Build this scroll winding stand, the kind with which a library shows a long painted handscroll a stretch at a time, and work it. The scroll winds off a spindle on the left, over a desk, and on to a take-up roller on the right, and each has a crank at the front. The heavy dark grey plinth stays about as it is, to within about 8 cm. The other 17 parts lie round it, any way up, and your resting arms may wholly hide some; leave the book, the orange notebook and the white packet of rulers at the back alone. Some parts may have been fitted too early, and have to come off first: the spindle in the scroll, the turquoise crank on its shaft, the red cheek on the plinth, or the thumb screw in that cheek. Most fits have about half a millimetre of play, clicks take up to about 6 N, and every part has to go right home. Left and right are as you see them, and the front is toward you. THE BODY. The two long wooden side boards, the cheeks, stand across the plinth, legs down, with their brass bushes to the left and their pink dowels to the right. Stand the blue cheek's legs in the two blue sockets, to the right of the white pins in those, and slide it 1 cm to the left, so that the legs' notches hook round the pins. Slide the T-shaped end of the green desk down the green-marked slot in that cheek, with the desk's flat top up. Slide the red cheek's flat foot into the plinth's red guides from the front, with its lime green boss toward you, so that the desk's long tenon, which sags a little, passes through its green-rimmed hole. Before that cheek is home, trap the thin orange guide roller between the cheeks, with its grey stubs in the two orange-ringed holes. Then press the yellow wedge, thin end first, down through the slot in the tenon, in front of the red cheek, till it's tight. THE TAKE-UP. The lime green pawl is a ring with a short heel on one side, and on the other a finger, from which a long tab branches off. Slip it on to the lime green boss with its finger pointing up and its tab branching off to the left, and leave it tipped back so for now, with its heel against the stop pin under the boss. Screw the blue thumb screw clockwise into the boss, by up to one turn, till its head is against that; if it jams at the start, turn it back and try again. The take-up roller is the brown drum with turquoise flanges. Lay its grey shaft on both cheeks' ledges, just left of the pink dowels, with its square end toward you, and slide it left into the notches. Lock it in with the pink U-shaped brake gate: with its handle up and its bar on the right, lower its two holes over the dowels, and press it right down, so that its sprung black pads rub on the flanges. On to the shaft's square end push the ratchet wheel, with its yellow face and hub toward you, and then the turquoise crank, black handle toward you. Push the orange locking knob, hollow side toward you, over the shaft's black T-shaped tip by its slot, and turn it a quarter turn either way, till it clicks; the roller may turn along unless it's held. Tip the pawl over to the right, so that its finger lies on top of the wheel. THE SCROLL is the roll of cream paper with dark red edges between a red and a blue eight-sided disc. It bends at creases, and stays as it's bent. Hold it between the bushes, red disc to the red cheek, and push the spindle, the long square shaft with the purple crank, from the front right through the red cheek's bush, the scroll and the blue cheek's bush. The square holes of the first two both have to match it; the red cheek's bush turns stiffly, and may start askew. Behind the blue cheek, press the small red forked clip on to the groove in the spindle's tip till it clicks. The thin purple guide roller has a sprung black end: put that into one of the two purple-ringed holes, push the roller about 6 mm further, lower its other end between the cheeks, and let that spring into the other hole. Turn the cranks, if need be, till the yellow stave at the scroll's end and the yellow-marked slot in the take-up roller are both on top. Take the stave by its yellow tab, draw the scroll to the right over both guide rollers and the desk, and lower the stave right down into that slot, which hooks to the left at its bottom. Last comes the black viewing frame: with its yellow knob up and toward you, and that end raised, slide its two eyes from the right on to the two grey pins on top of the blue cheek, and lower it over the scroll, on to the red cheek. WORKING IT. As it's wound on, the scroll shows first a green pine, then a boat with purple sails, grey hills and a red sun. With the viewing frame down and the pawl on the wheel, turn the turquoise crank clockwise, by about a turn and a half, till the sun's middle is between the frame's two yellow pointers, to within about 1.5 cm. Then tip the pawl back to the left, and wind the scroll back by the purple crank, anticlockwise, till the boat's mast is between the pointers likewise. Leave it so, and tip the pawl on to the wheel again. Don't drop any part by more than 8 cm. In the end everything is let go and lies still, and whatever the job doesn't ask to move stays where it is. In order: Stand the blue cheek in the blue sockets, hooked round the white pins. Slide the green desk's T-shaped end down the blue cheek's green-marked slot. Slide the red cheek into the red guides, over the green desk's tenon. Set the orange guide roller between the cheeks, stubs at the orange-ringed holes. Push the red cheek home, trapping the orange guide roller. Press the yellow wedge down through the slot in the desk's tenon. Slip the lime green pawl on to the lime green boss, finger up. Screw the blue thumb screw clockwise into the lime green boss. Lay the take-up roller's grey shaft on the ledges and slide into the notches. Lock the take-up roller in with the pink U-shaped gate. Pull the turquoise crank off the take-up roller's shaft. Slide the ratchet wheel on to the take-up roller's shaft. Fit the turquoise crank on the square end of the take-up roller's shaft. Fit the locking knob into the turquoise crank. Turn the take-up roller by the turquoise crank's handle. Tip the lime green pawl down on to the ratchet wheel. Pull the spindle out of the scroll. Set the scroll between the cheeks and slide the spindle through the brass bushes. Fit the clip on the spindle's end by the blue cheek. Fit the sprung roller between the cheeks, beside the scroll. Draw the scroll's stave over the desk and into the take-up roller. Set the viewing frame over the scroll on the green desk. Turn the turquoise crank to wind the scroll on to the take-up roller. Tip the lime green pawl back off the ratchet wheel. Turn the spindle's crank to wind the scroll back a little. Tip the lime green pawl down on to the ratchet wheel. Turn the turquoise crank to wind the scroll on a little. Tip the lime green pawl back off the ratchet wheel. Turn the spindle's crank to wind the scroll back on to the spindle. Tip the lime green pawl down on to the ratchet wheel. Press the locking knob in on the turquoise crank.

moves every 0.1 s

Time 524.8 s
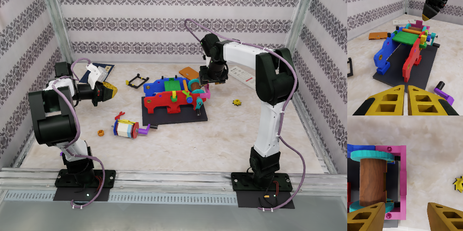C544 R535671480494588547599500513042 L444659452583529548550500413000

R496484506506501502500
R498493505504501501500
R499500503
R499502502
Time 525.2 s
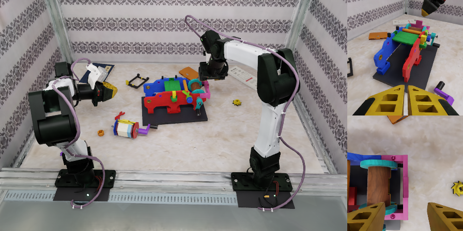C544 R534667482493586551599501512042 L444659452583529548550500413000

R500502501
R500503500
R500504499
R500504499
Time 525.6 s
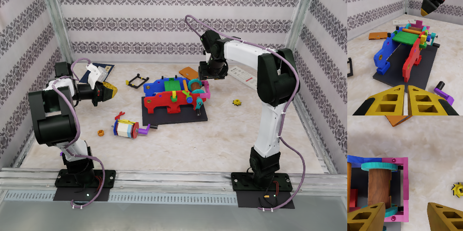C544 R534667482493585551599501512042 L444659452583529548550500413000

R501504498
R501504498
R501504498
R501504498
R501503498
R500502499
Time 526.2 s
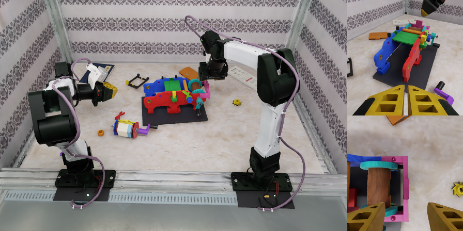C544 R534668482493586551599501512042 L444659452583529548550500413000

hold
hold
L505491495503493502540
L509483489507487504540
L517484489509483506528
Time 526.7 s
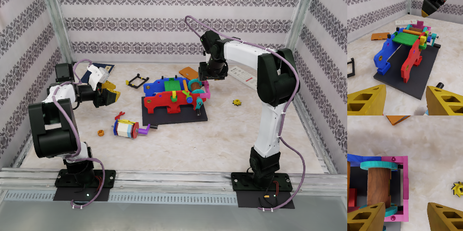C544 R534668482493586551599501512042 L447656448580529553554506416039

L521488497509480506500
L519498507506478504500
L514502514505476502500
L509501518506474502500
